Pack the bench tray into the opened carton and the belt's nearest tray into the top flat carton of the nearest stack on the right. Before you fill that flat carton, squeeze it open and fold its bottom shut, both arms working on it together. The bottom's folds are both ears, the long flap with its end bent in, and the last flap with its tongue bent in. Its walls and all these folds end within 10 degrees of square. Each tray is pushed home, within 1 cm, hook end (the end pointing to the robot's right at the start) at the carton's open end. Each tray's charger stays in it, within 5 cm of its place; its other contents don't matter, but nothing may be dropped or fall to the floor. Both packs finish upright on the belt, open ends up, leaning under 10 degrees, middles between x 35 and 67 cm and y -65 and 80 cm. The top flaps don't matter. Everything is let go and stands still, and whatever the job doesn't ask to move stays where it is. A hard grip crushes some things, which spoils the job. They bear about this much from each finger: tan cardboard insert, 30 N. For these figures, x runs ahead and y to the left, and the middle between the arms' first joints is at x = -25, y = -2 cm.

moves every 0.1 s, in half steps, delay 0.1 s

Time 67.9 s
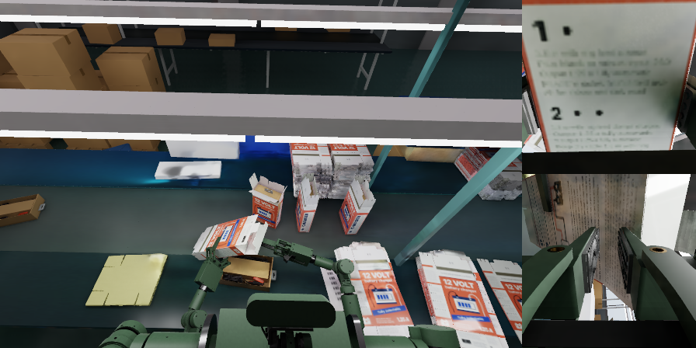C547 R502744380405494531506400501017e590762279 L461765390529505596437426523068e434755231

R458458515
R448468516
R456482513e499494520
R463496512e509498519
R500500500
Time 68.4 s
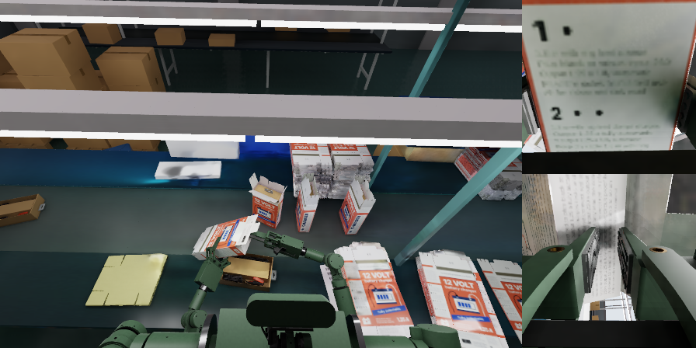C547 R492737384405494532507400500017e587760284 L461765390529505596437426523068e434755231

R532494487
R560488480
R579480475
R568466481e537512492
R550452486
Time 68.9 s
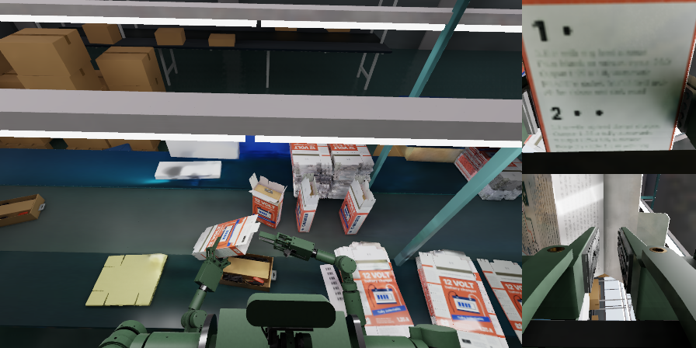C547 R504733379405494531507400500017e593762282 L461765390529505596437426523068e434755231

R533464491
R520474497
R508486499
hold
hold
